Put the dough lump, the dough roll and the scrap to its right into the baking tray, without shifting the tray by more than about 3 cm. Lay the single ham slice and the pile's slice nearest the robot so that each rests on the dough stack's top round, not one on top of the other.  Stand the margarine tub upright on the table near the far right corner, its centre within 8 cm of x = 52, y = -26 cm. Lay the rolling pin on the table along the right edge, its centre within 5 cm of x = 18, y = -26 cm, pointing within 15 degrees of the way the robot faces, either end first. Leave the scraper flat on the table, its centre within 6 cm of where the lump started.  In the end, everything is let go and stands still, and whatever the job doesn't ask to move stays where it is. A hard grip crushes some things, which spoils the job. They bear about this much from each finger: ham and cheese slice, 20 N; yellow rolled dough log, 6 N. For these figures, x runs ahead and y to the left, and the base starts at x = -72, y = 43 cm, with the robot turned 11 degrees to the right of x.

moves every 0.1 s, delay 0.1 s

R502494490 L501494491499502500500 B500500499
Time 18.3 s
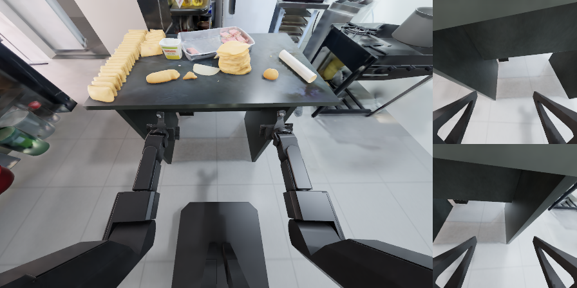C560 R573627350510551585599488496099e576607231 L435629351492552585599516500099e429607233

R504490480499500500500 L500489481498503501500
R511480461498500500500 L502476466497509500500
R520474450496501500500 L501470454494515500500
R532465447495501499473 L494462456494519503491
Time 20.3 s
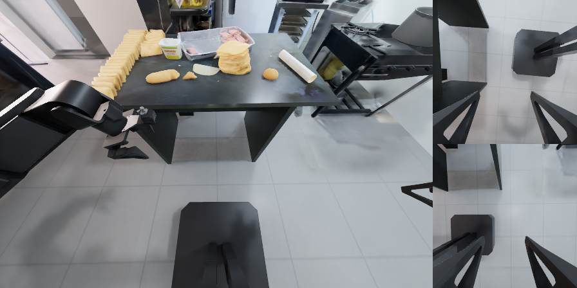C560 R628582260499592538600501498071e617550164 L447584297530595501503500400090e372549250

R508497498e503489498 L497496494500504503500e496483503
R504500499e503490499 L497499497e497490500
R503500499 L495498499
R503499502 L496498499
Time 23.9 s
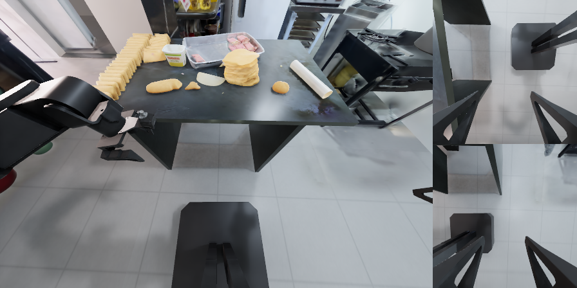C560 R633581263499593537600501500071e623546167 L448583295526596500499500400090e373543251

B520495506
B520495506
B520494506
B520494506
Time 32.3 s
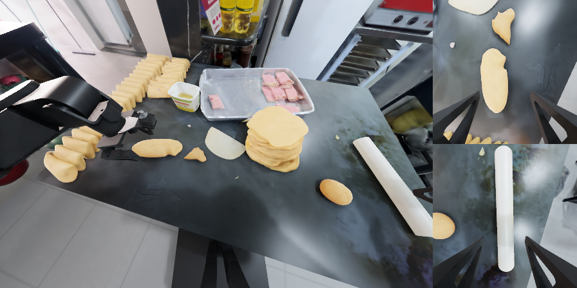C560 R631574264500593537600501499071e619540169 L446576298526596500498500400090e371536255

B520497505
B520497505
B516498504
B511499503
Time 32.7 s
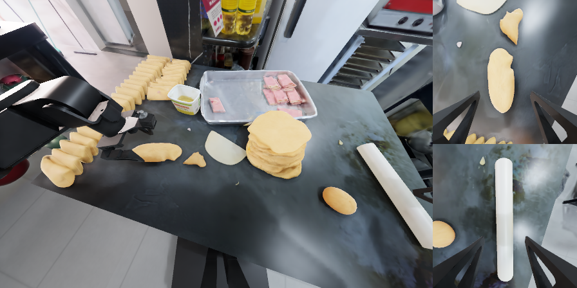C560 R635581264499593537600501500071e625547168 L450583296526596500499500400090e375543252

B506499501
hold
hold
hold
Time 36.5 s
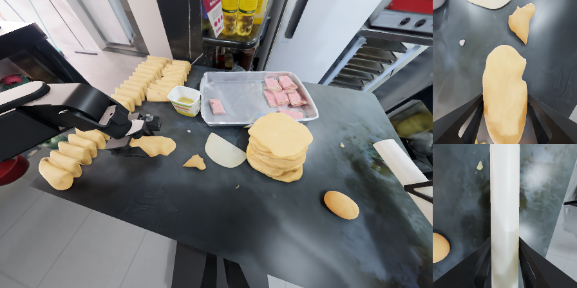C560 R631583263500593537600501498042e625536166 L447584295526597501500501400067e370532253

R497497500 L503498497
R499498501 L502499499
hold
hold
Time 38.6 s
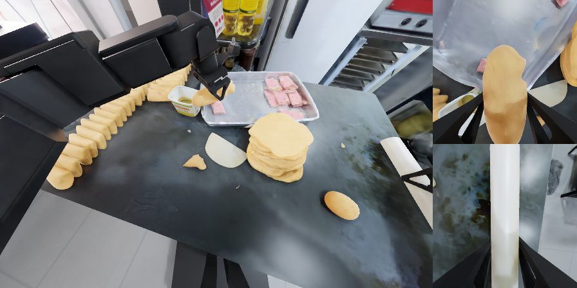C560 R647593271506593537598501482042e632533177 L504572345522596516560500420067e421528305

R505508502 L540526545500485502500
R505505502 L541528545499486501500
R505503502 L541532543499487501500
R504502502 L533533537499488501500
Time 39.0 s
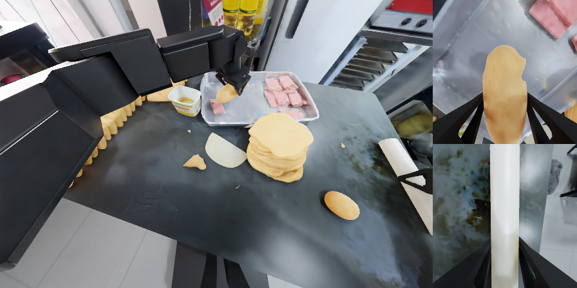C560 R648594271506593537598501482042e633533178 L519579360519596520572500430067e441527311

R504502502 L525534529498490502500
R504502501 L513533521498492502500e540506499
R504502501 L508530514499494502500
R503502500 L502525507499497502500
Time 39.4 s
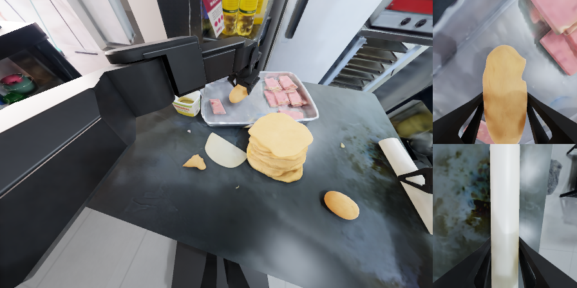C560 R648594271506593537598500482042e633534178 L529589370517596522578501438067e460529312

R502502500 L502523502
R501502499500501500521 L502516499498499500518
R501502499500501500521 L501511497499499501518
R500501499499501501516 L502508497499500500510
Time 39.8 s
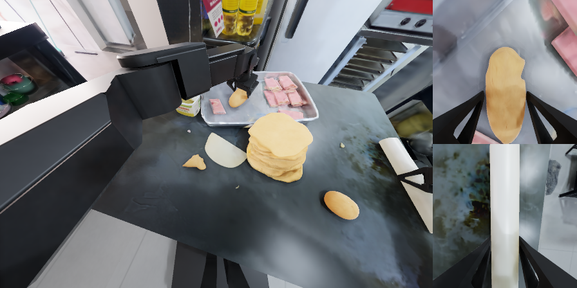C560 R649594272507593537598500481052e633534178 L529593372516596522580500440078e464530312

L504507496
L503508496
L502508496
L502507497
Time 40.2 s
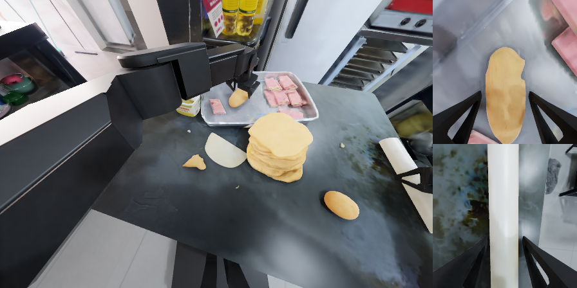C560 R649595272507593536598500480061e633534178 L530594372516596521579500439084e464530312

L501504498
hold
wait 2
R499493500 L500491500
R499488499501499500500 L500481500
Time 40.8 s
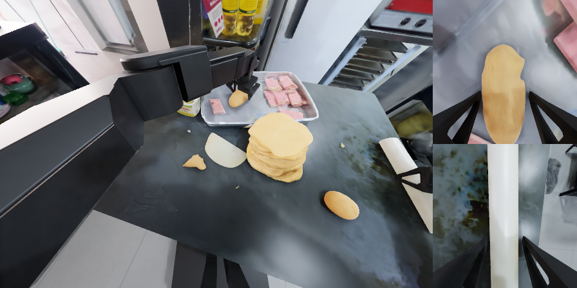C560 R649595271507593536598501480061e633534178 L530595372516597521579500439084e464531312

R497479500 L499466497
R492475497501498499500 L496452497502502499500
R482472494501495499500 L485453483504507498500
R475473490501493500500 L470464471503508498500
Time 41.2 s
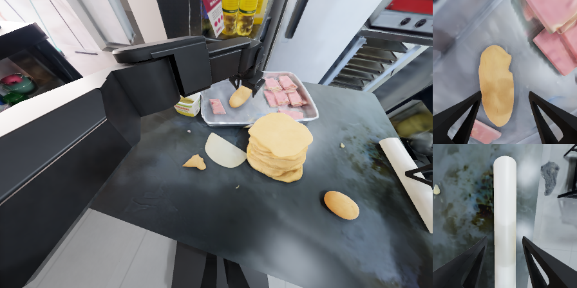C560 R647585272506593537598500483061e632534176 L531583367516596521577501436084e457528312

R465480485502490500500 L462477454502514498488
R458486483503487499500 L465480445502517497488
R452493480503483500530 L465483439502520497494e434487487
R451495480503482500530 L463486437502521497500e437485483
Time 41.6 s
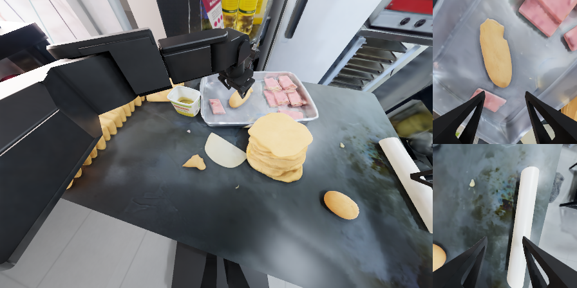C560 R634579269501591541600500498068e628534170 L518578351522596519566500425071e436526311

R452497480503482501517 L458489439503522500500
R450498480504481501500 L460488441502521498500
R451500480504482501500 L460493441502520497500
R452501479503482501500 L459498440501520497500
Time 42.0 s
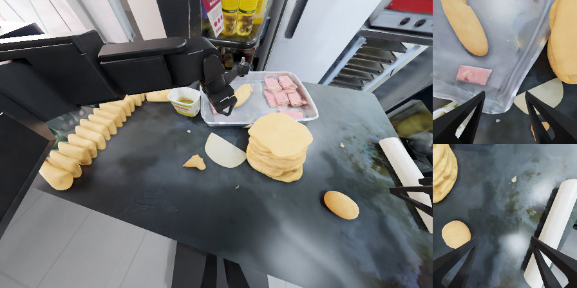C560 R613577262486587546596501529091e621534162 L502575325531594514537501407071e411523301

R452503479502482501500 L458504438500519498500
R452506479501483501500 L459509438499517499500
R456507481501487501500 L461511440499515499500
R461506483501490501500 L462511444500513499500
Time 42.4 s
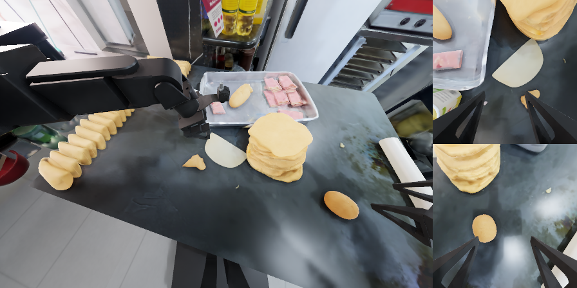C560 R596578256474585545586499550091e617535158 L488577302536593505512501401071e394523289

R470504486500493501500 L470509456499508500500
R478503490500495501500 L478506467498505500500
R488502494500497500500 L489502483
R494501495 L492501493
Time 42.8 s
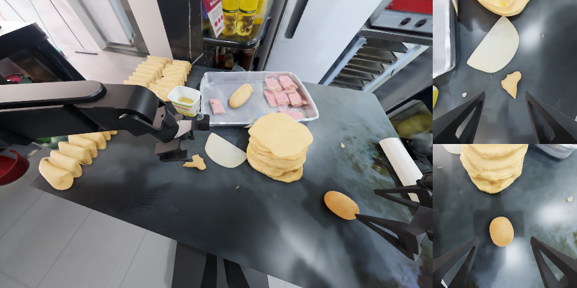C560 R588579253470585544582500557091e615536156 L480580290538593502502501400071e385524281

R497501496e495503496 L496499498
R497501496e495504496 L496499498
R497500497 L496499498
R496500497 L496499498
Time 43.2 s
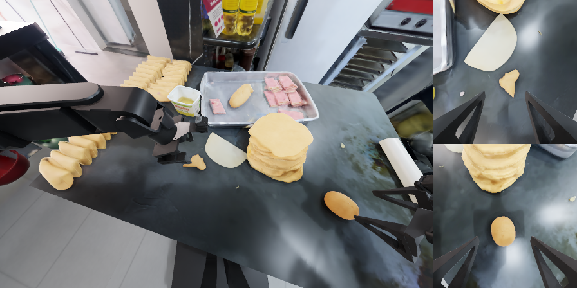C560 R588580253470585543582500557091e614537156 L480580289537593501502501400071e384524280

R497500498 L496500499
R499500499 L498500500
hold
hold
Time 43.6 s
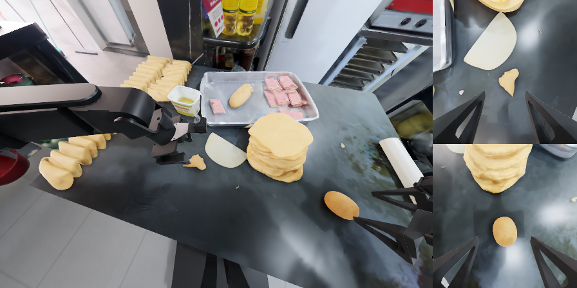C560 R587580252470585543582500557091e615538157 L479581289537593501502500400071e384524279

hold
R498512502495501497500 L502511499
R497524505490501494500 L504523498500501500500
R490527507491498496500 L505533495498502500500
R491527508493497495500 L505534499
R493523504496498498500 L505528500
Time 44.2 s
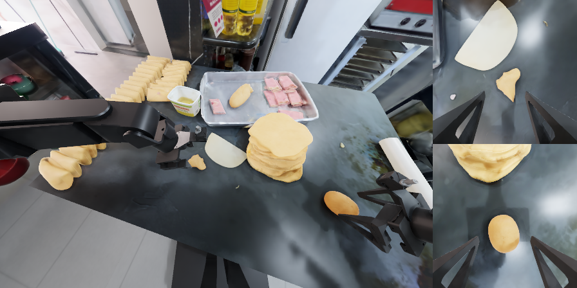C560 R586591253480592532584500554091e619542162 L478591288537593503502502400071e384528279

R496517503 L506522500
R502510501499500500495 L505511502500501500495
R504505501498501500495 L504505501499501500495
R503502502499501500494 L505502502500502500494
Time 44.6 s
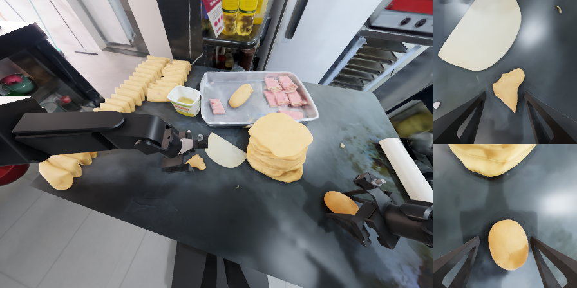C560 R584595254478593531582500557088e620545165 L479596288537593501502501400068e385531280

R503502502500501500494 L505502502500501500494
R503501502500501500494 L505501502500500500494e503506502
R504501501499501500494 L505501502500501499494
R503501501500500500494 L504500502500501499494
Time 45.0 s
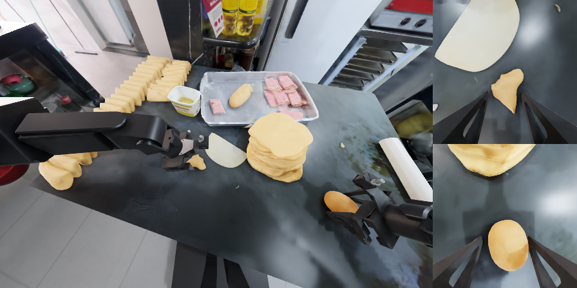C560 R584595254479593531583500556078e620545165 L479596288537593500501500400058e386532280

R502500501500500500494 L501500503501500500494
R501500501500500500494 L502499502501500500494
R501499501500500500494 L501499500500500500494
R500499500500500500494 L501499500500500500494
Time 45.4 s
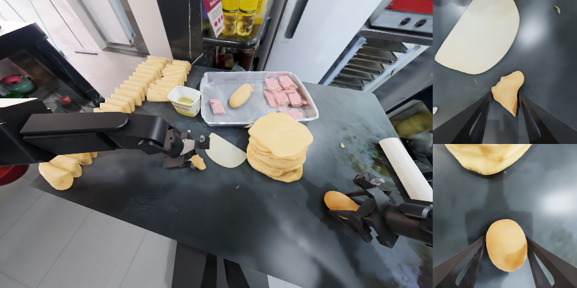C560 R585596254479593531583500556068e620545165 L480597288537593500500501400048e386533280

R500499500500500500494 L500499500500500500494
R500500500500500500494 L500500499500500500494
R499499500500500500494 L500500500500500500494
R500499500500500500494 L500500499499500500494
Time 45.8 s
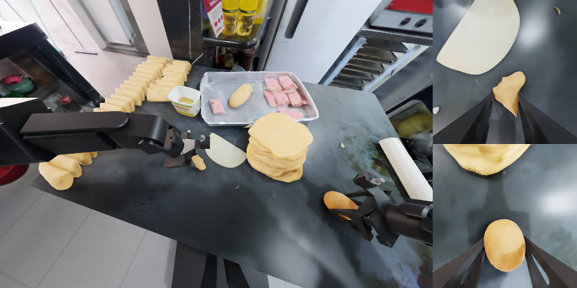C560 R585596254479593531583500555061e620545165 L480596288537593501500501400039e386533280

R500499500500499500494 L500500500500500500494
R499500500500500500495 L500500500500500500494
R499500500500500500495 L500500499499500500494
R500499500500500500507 L500500499500500500494
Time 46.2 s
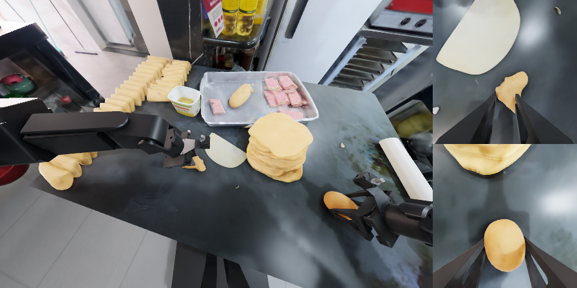C560 R585596254479593531583500556060e620545165 L480596288537593501500501400030e386533280

L500500500500500500494
L500499499500500500494
L500500500500500500495
L500499499500500500495
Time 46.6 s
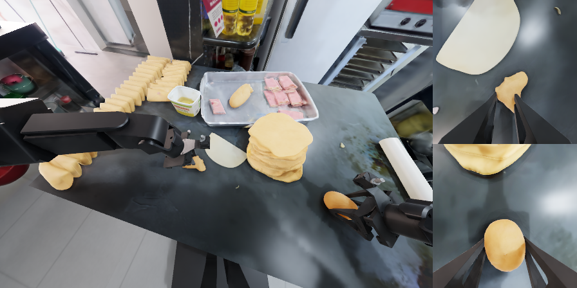C560 R585596254479593531583500556060e620545165 L480596288537593501500501400027e386533280

L500499500500500500507
hold
R500494500 L500494500
R500488500 L500488500
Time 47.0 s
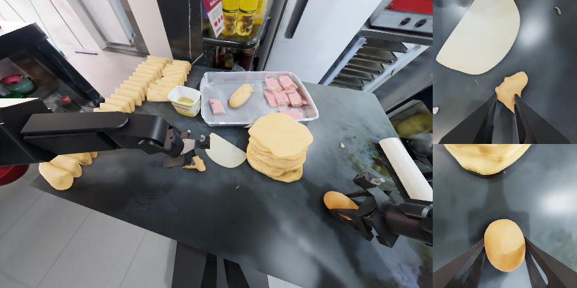C560 R585595254478593531583501556060e621545165 L480596288537593501500501400027e386533280

R501479500 L500478501
R499472500 L501468502
R499472498 L500466505503500499500
R499475499e510475503 L500470503
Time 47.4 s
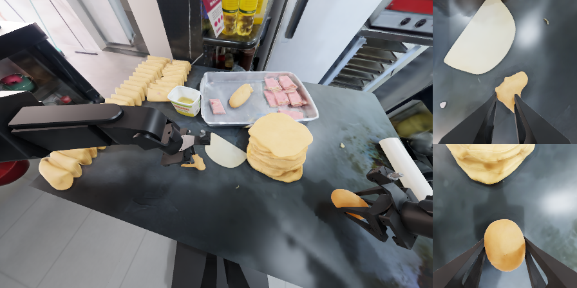C560 R585588255478593531584502555060e622542166 L481590287537593498500498400027e386530281

R499486498e508480502 L499481503
R498495497500497498500 L499489503
R498498498 L498495502
R499498498 L498495502
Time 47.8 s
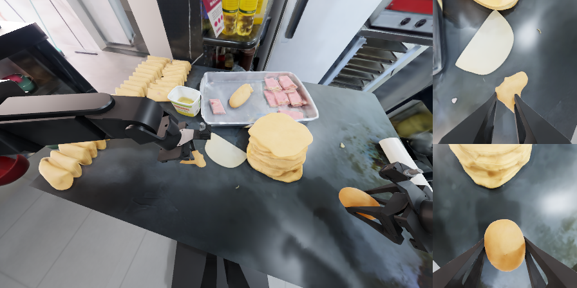C560 R586583255479593531583501556060e625536167 L481585288537593499499499400027e386528281

R499499498 L498495502
R499499498 L498495502
R499499498 L498496501
L498497501
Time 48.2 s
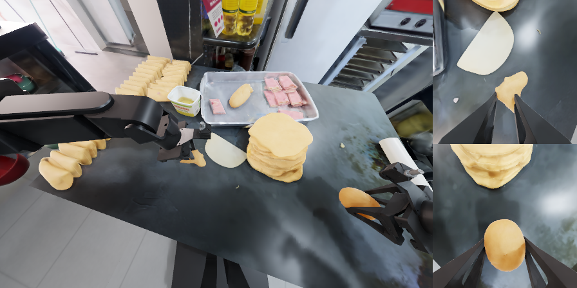C560 R585583255479593531583500556060e625536167 L481584288538593500499500400027e386527281

L498499501
L498499501
hold
hold
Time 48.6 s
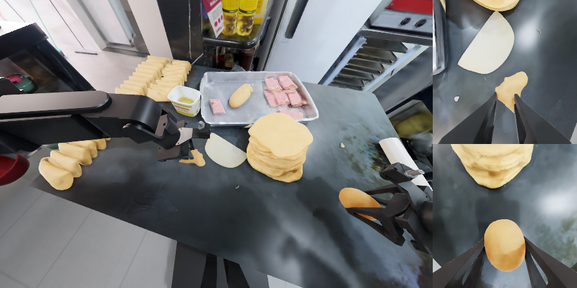C560 R585583254479593531583500556060e625536167 L481584288537593500499500400027e385527281

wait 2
R496494508501501501500 L502496509500498500500
R492488517503501503500 L505492517500496500500
R482477533511499507500 L509487536501491500500
R477469545517500510500e519513535 L513484548501488500500
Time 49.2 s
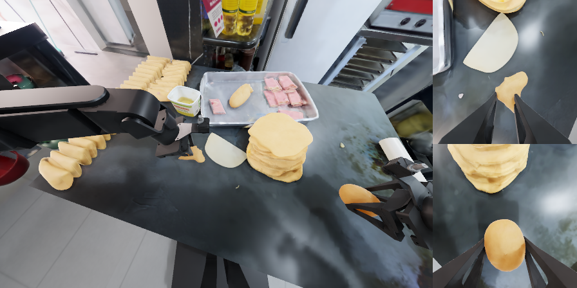C560 R583578261476590537585501553060e628538173 L480581293537593502507499400027e387525282

R472466549518500511500e523514546 L518481557502485500500
R471466550517499509500 L519480559501483500500
R469469553512499506500 L519481560501481499500
R469475551506499503500 L519482561501480499500
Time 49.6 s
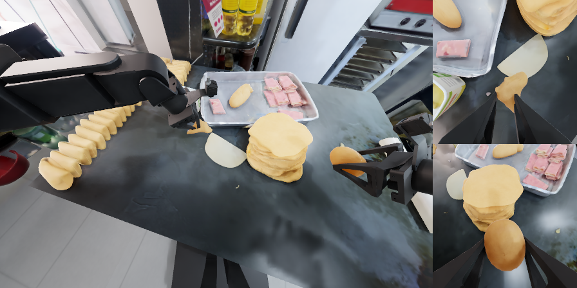C560 R574566282468574559589502546060e637540194 L486573316535593513532501405027e393522289

R466485551499497497500e523475624 L519485559500479500500
R469496551493499493500e491540618 L519486560500478500500
R463502565488504495500e467574630 L520491560500478499500
R456504581483504493500e452559653 L520497561500477499500
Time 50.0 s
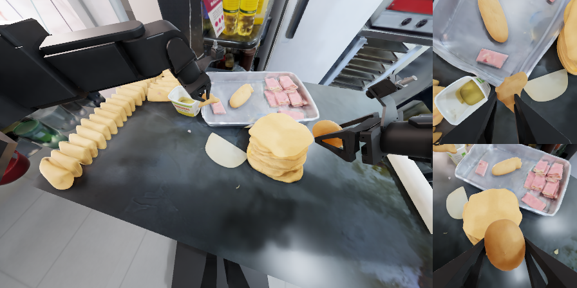C560 R567563294470577557588500547060e643536224 L490568336530593522557501418027e403520297

R451505593479503489500e449505666 L519509559500478500500
R447506597476503486500e444461664 L518518558500479500500
R452510596475503482500e440439645 L516528556500481501500
R458514595476504482500e435435623 L515536554499482501500
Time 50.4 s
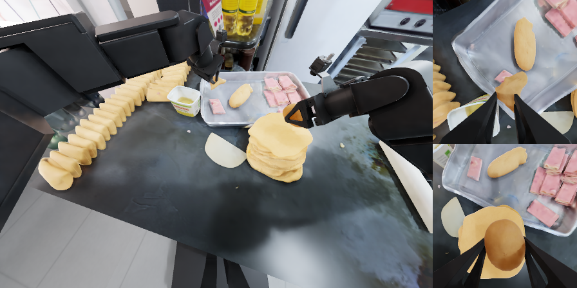C560 R554567315475588540590506544060e631546260 L497569359524592531579500439027e418521305

R469528583482505485500e440455587 L514544548497484501500
R483540567488507489500 L512546545497485502500
R496549539491507494500 L507541536498488502500
R502546523495506497500 L506538526498492502500
